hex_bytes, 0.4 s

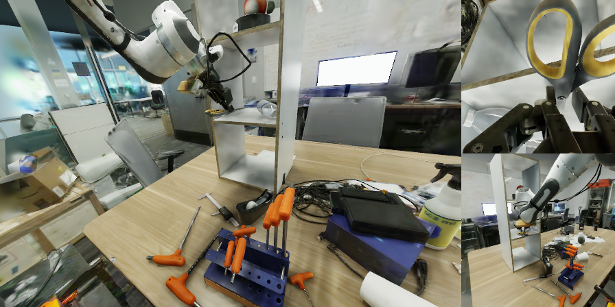R -16 108 661, 44 85 30, -58 1 82, 21. Camera 479, -4 42 91, 100 8 0

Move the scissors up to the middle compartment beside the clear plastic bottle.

64A9029CB6CA7DF62CFF1
